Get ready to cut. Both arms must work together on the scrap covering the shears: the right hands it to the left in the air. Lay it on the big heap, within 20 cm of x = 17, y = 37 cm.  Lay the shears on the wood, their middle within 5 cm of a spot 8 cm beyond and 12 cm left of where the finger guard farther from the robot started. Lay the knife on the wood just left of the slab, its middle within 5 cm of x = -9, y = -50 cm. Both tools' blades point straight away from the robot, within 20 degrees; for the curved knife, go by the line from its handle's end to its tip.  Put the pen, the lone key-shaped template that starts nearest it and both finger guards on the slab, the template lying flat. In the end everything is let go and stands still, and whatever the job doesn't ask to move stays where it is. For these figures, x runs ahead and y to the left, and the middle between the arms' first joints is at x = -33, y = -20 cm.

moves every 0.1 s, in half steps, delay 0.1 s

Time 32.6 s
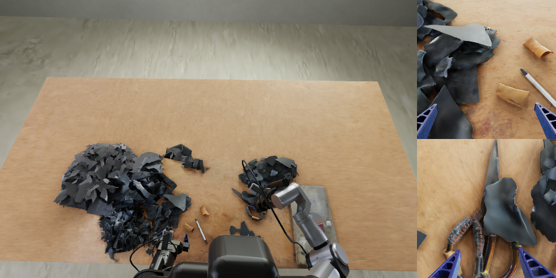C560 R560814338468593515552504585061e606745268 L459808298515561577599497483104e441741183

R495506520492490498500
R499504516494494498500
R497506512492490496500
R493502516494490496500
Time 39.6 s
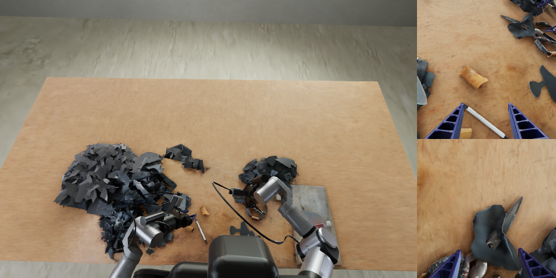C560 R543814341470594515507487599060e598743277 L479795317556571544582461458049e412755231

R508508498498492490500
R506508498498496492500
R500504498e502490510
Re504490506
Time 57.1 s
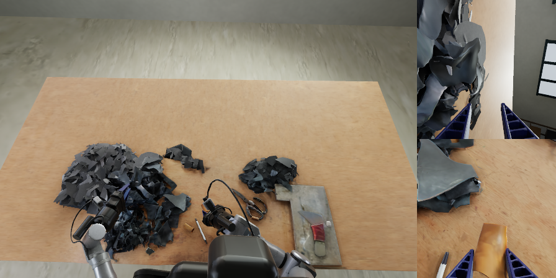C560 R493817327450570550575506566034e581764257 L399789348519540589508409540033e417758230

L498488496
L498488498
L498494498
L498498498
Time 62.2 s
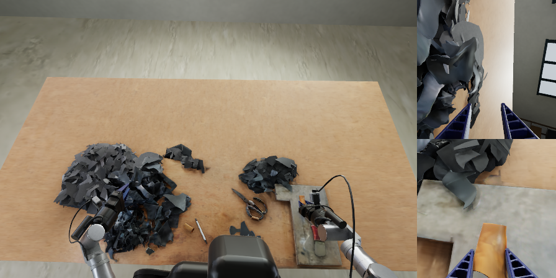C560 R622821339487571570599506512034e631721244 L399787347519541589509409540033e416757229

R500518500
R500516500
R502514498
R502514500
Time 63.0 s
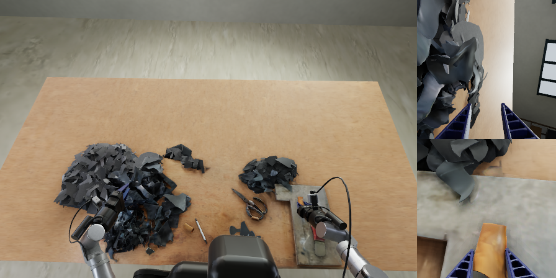C560 R622826340487570570599506513034e628728244 L399787347519541589509409540033e416757229

R500500500500500500518
R500502500500500500512
hold
hold
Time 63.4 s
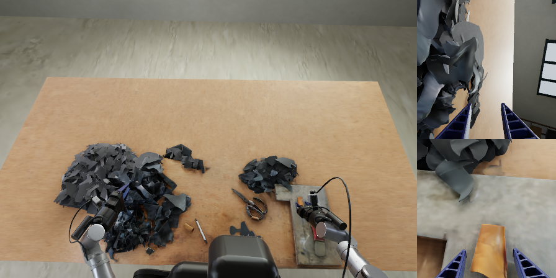C560 R622827340487570570599506513050e629727244 L399787347519541589509409540033e416757229

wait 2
R502464494
R504426492
R513434473488500497509
R512468449474504497509
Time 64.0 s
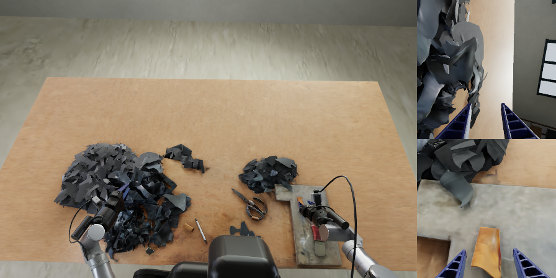C560 R624818338487572569599507511052e632719243 L399787347519541589509409540033e416757229

R521488437470504495513
R523492439474504495509
R527494437474506495513
R525496435472506495509
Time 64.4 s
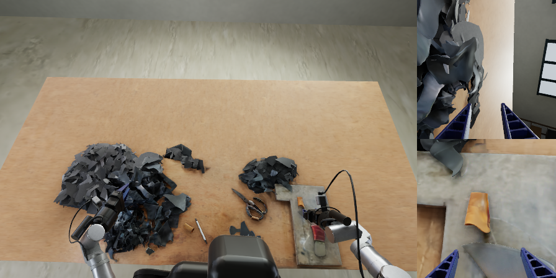C560 R629815324493585552600505505070e634707242 L399787347519541589509409540033e416757229

R525496435472506497513
R525496437472506497509
R527496443476506497505
R522494453480504497500
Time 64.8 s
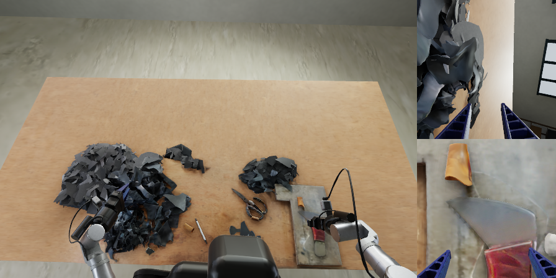C560 R634815312496593536600504500082e634701242 L399787347519541589509409540033e416757229

R520496461482504497500
R511496481490502498500
R509498484494502498500
R511498479492502498500
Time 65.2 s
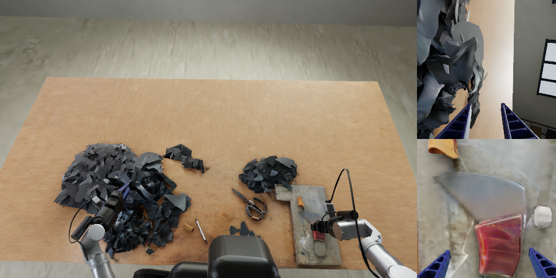C560 R636814306498596526600502498082e634699242 L399787347519541589509409540033e416757229

R511498479492502498500
R509498484492502498500
R507498486494502500500
R506498490496500500500
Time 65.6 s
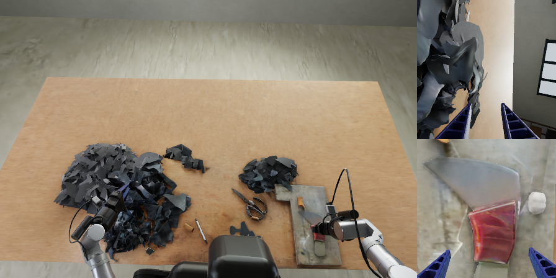C560 R638814302500598521600501496082e634699242 L399787347519541589509409540033e416757229

R507498488496500498500
R509498488496502498500
R507498488494502500500
R504500492
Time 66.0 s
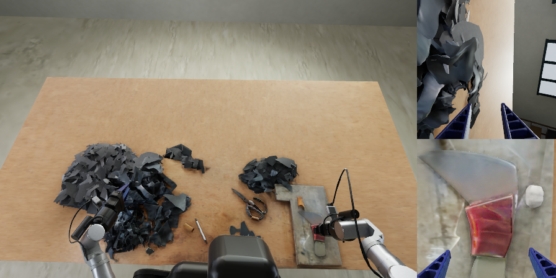C560 R639814299500598518600501495082e634698242 L399787347519541589509409540033e416757229

hold
hold
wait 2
R500526508502502498500
R497552514
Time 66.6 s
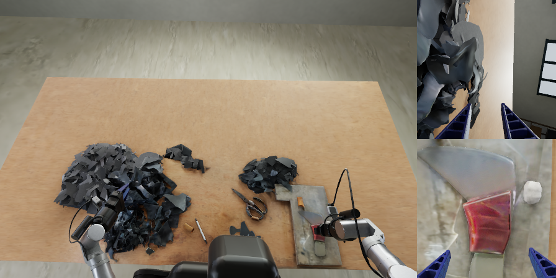C560 R639814299501599517600500495082e634700243 L399787347519541589509409540033e416757229

R495558512
R502552510
R504538506
R502526504
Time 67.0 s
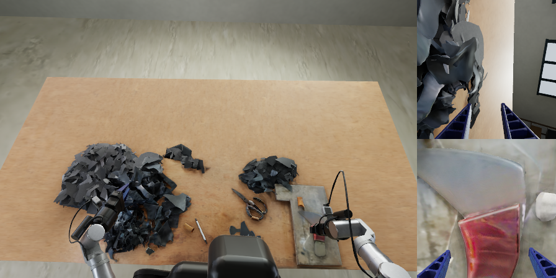C560 R639825302501598518600500494082e633709245 L399787347519541589509409540033e416757229

R504514504
R502510500
R502504500500500500460
R500502500500500500460
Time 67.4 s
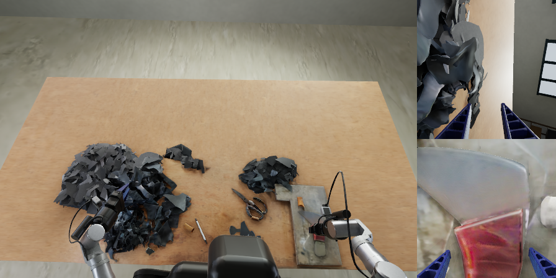C560 R639828302501598518600500494076e633713246 L399787347519541589509409540033e416757229

R500500500500500500460
R498500500500500500460
R498500500500500500460
R500500500500500500460
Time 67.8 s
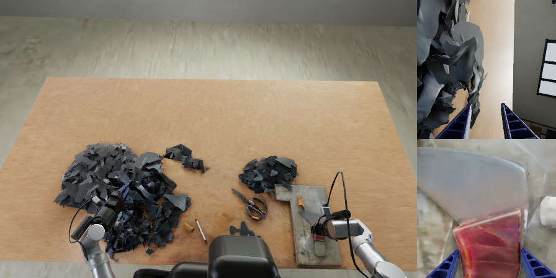C560 R639828302501598518600500494064e633712245 L399787347519541589509409540033e416757229

R500484500
R500468500
R504444502
R502430502
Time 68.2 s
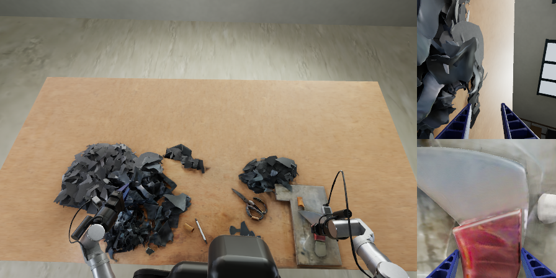C560 R639822302501599517600500494064e633709245 L399787347519541589509409540033e416757229

R502454504
R500484502
hold
hold
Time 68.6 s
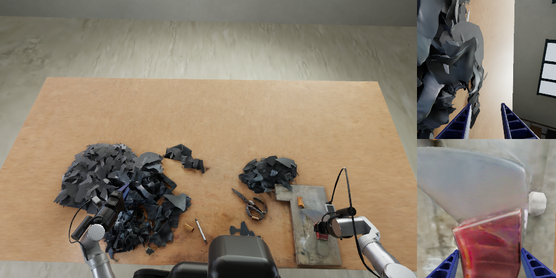C560 R639817302501598517600500494064e634703244 L399787347519541589509409540033e416757229

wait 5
R474502495500508500490
R447504487500514500490
R431506483500514502490
R431504481500514502490
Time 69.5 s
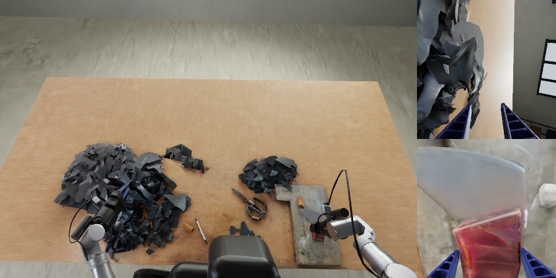C560 R633817301503598518599500486064e634702244 L399787347519541589509409540033e416757229

R433504481498514500490
R431504479498512500490
R429506483500512502490
R429506483500514502490
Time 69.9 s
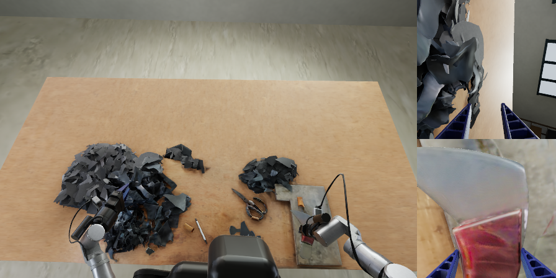C560 R620817297505598517597499474064e634703244 L399787347519541589509409540033e416757229

R429506481500514502490
R429504483500514502490
R429504483500514502490
R429504485500514502490
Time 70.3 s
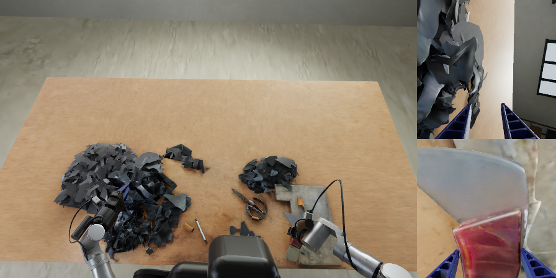C560 R606818293507598516593499462064e634709244 L399787347519541589509409540033e416757229

R429504487500514502490
R431504487500514500490
R456504492500508500490
R466518492500504502490
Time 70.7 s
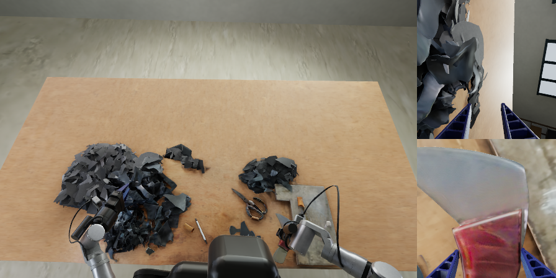C560 R594819291509598515588499453064e632718246 L399787347519541589509409540033e416757229

R474528495500506500490
R468530490
R486528493e488536491
R494526496e490528490
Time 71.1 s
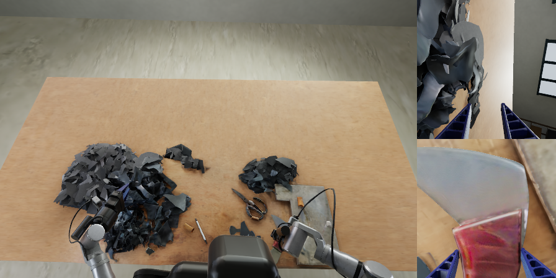C560 R588825290509598515587500450064e629725246 L399787347519541589509409540033e416757229

R500522498
R498518502
R496516498
R496514498
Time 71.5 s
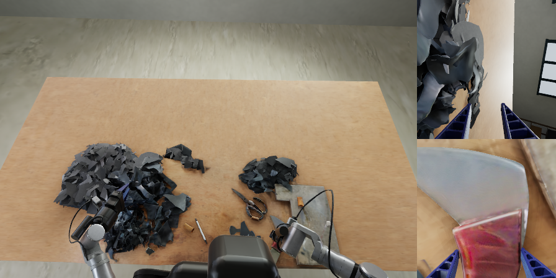C560 R589828290509598515586500450064e628728245 L399787347519541589509409540033e416757229

R498514498
R498514500
R496512498
R496506498500500500517
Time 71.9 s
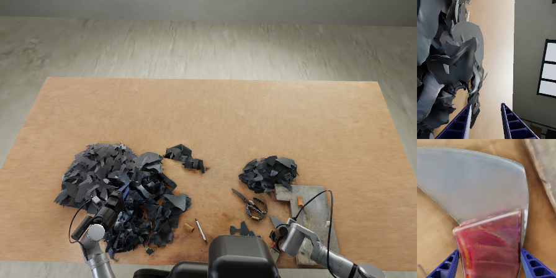C560 R589830289509598515586499450064e627729245 L399787347519541589509409540033e416757229

R496502498500500500517
R498502500500500500515
R496502500
hold
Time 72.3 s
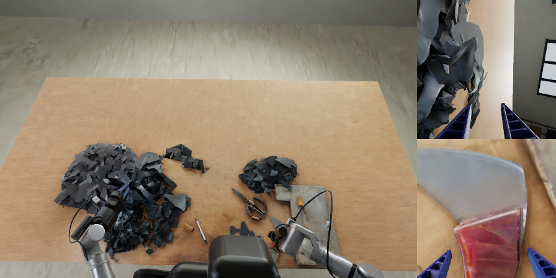C560 R588830289509598515586499450080e627730245 L399787347519541589509409540033e416757229

hold
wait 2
R494464500
R488426499
R461438510504490502493
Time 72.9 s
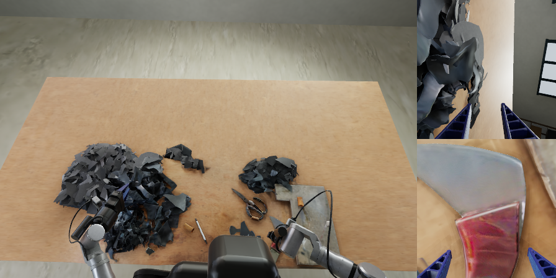C560 R587826289510599514586499449080e627729246 L399787347519541589509409540033e416757229

R437470511506478502493
R426490504504476502490
R426494504504478500494
R426496504504478500490e463554522
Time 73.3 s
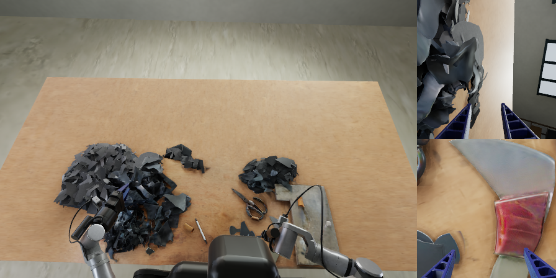C560 R576820290507598518592501461070e625732250 L399787347519541589509409540033e416757229

R424498504504478500493e461552520
R426498504504480500490
R426496504504480502493
R428496505504478502490
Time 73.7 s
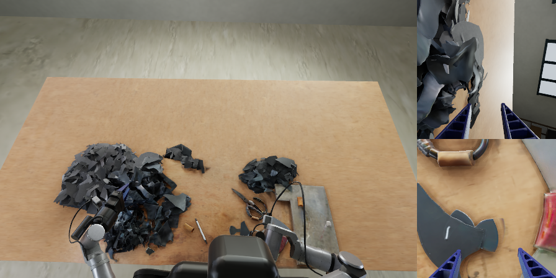C560 R561820292504597522597501475058e617741255 L399787347519541589509409540033e416757229

R428498507504478500493
R428498507504480500490
R430498505502480500493
R430498505502478500490
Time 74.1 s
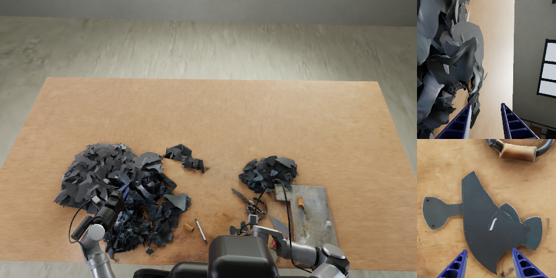C560 R546819293500597525599502490046e607748262 L399787347519541589509409540033e416757229

R430498507504478500493
R430498507504480498490
R430500505504480498493e446506543
R430498507504478500493e448500544
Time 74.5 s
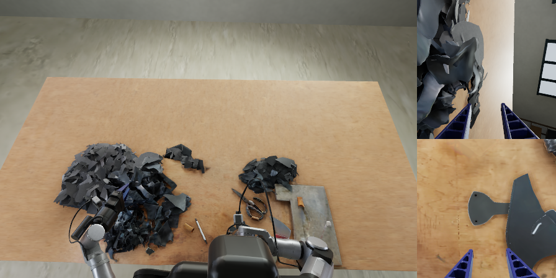C560 R531819294497596527600502505034e596752268 L399787347519541589509409540033e416757229

R430498507504478500500
R428498505504480500500
R430500505504480500500
R432500507504480500500
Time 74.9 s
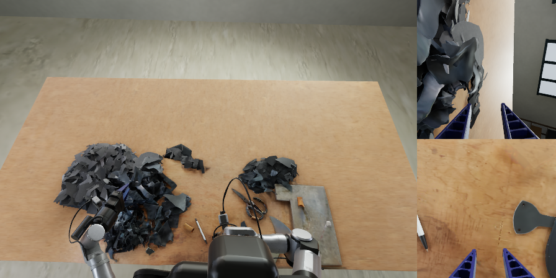C560 R516818295492595529598502520029e584752275 L399787347519541589509409540033e416757229

R430498507504480500500e442488533
R436498507504480500500e446482533
R446498505504484498500
R458500504502488498500
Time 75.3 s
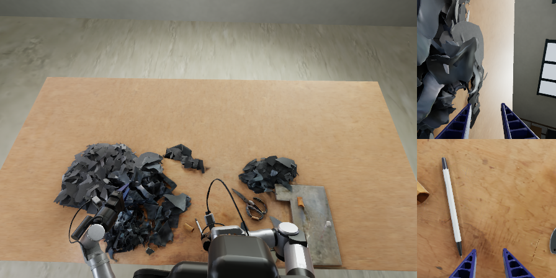C560 R503818296488594530594501534029e574751281 L399787347519541589509409540033e416757229

R476500501500492500500
R482500501500494500500
R478500501500494500500e481482519
R476500501500494500500e481478523
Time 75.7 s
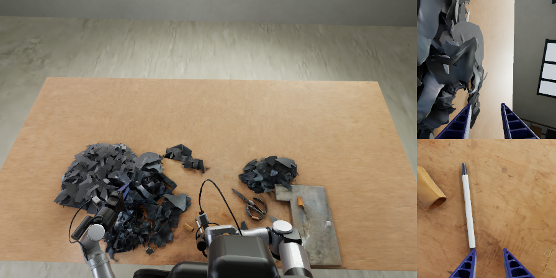C560 R497818296487594530592501539029e569750282 L399787347519541589509409540033e416757229

R484500503502494500500
R486500499
R488500499500496500500
R486500501
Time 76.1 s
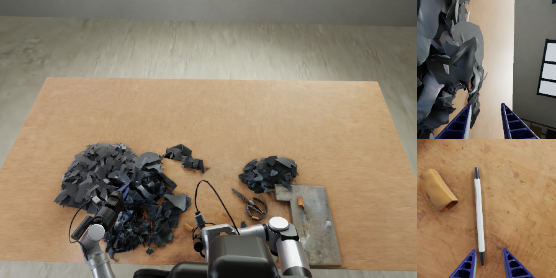C560 R494818297486594530591500542029e566747285 L399787347519541589509409540033e416757229

R486500501500496500500e487484515
R488500499e489480516
R494498502502496500500
hold
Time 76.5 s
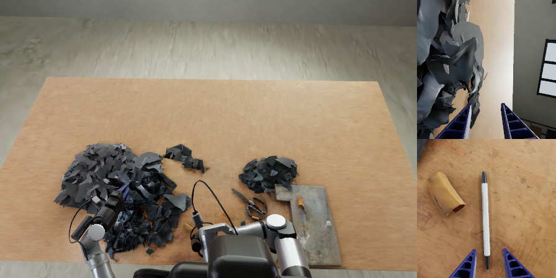C560 R491817297485594531590500544029e564745287 L399787347519541589509409540033e416757229

hold
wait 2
R494526508
R489552516
R493560516
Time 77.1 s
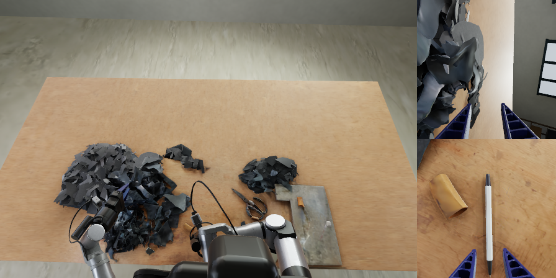C560 R490821298484594531589500546029e563745287 L399787347519541589509409540033e416757229

R495554516
R497540512
R498528508
R498516504
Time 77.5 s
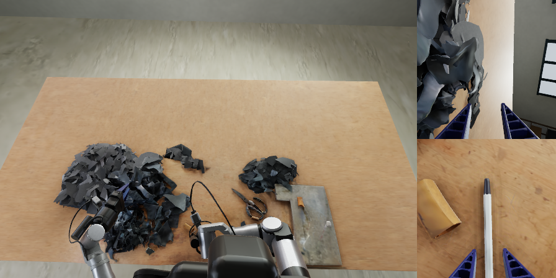C560 R489830301484594531589500545029e561747285 L399787347519541589509409540033e416757229

R500510502
R500504500500500500492
R498502498500500500492
R498502498500500500484
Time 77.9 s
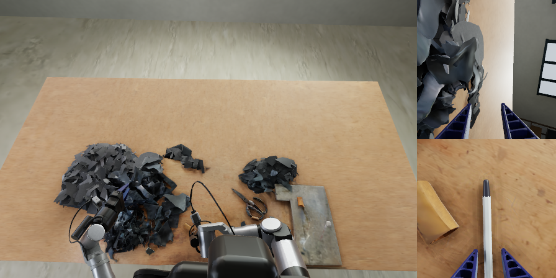C560 R489832302484594531589500545024e560748284 L399787347519541589509409540033e416757229

R500502500500500500486
R500500500500500500489
R500500500500500500493
R500500500500500500493
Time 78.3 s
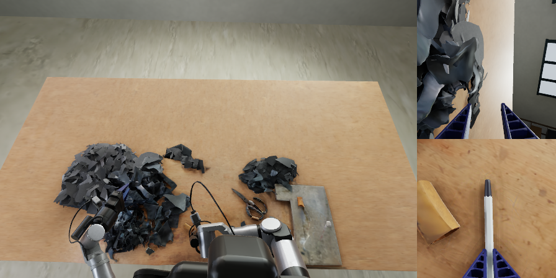C560 R489832302484594531589500545009e560748284 L399787347519541589509409540033e416757229

R500500500500500500495
R500500500500500500495
R500484500
R500470500
R498446502
R500430502
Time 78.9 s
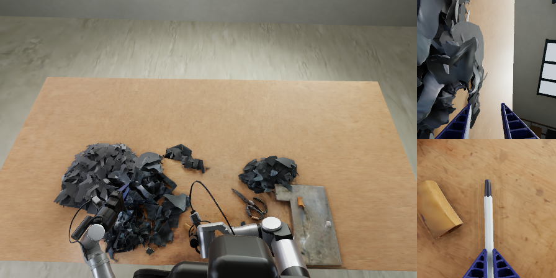C560 R489828301485594530589500546008e560747285 L399787347519541589509409540033e416757229

R498452504
R498484504
hold
hold
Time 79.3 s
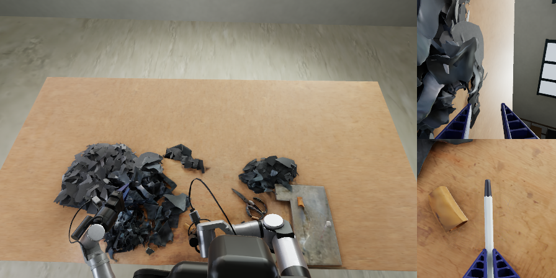C560 R488820301484594531589500546008e563744287 L399787347519541589509409540033e416757229

R530498501500506500493
R560498505500508500493
R572498505500508500493
R568498503498508500493
R568498503498508500493
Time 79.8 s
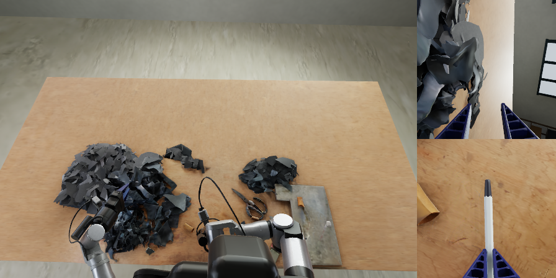C560 R500820302486594531591500541008e571744287 L399787347519541589509409540033e416757229

R568496503500508500493
R568496503500508500493
R568496503500508502493e565500477
R568498505500508502493e565500473
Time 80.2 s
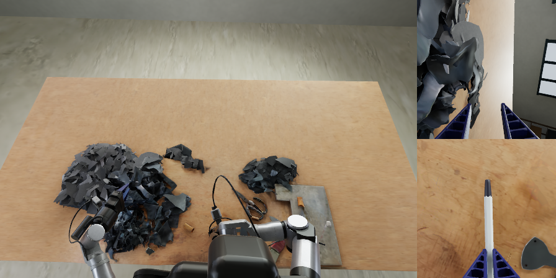C560 R514820303488594532593500536008e584742285 L399787347519541589509409540033e416757229

R566498501500508500493
R566496505500508500493
R566496505500508502493
R568496505500508500493
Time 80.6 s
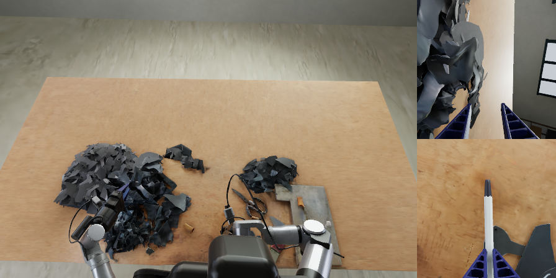C560 R528819304490594532595500530008e597740280 L399787347519541589509409540033e416757229

R568498503500508500493
R568498503500508502493e558482463
R570498503500508500493e556480459
R568496503500508500493
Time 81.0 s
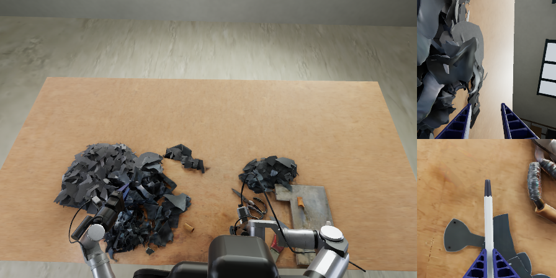C560 R543819305492594533597500525008e609736274 L399787347519541589509409540033e416757229

R566496505500508500493
R570496505500508500493
R568496505500508500493
R570498503500508500493
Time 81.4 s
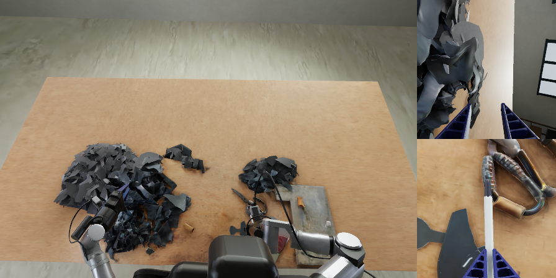C560 R557818306494594533598500519008e619729268 L399787347519541589509409540033e416757229

R568498503500508502493e538468460
R570498503500508500493e534468460
R570498505500508500493
R572498505500508500493
